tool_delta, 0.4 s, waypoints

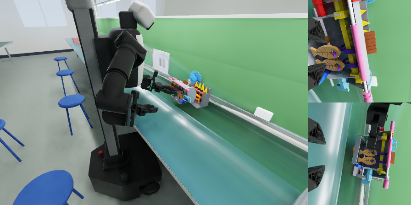R 7 549 846, 72 29 63, 67 -7 -74, 40. L 164 517 1041, 96 27 -4, -5 0 -100, 40. Camera 647, 0 51 86, 100 0 0

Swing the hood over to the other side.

R500500500500500500501 L543501443470488501499
